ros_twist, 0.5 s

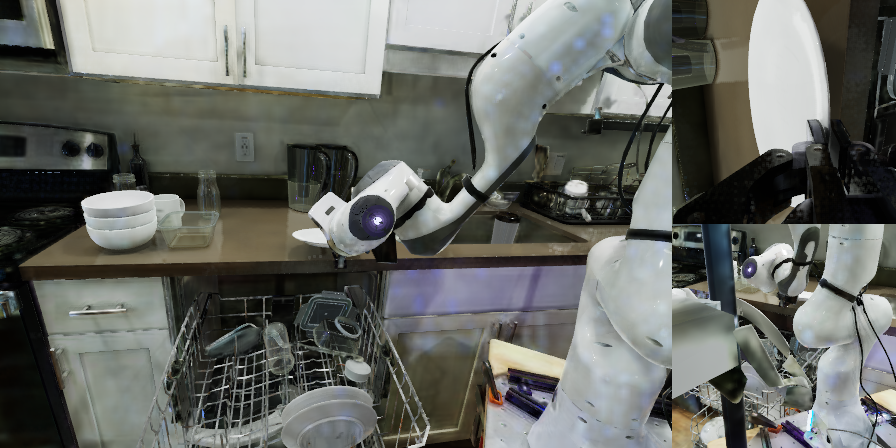R 542 -129 76, 50 -71 -49, -28 40 -87, 6. Camera 224 551 390, 40 -86 -33, -90 -44 6

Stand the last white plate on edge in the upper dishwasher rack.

twist: {linear: {x: -0.045, y: 0.100, z: 0.059}, angular: {x: 0.27, y: 0.19, z: 0.00}}
gripper: {position: 0.000}
